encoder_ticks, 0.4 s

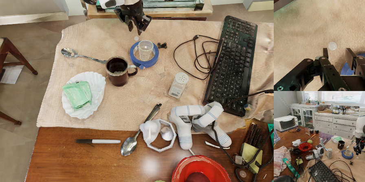R joints -7 -3 -7 -163 5 148 13, 303 -61 69, -18 11 -98, 50 87 0, 36. Camera 816 -60 556, -46 0 -89, 1 100 0
1970,2009,1971,195,2101,3737,2191,36

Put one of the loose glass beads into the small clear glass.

1973,2076,1979,194,2131,3803,2171,36
